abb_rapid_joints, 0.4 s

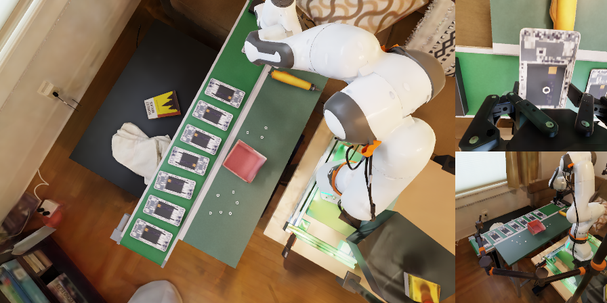R joints -14 27 -15 -120 14 147 -46, 515 -293 368, 2 -1 -100, -10 100 -1, 80. Camera 374 217 1407, 5 -8 -100, -85 -52 0
MoveAbsJ [-13.9,26.9,-15.5,-119.7,13.9,146.6,-45.6], vmax, fine, tool0;
g_MoveTo 79.8;

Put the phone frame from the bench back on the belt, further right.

MoveAbsJ [-18.1,42.1,-13.5,-99.4,15.5,140.2,-45.7], vmax, fine, tool0;
g_MoveTo 39.7;
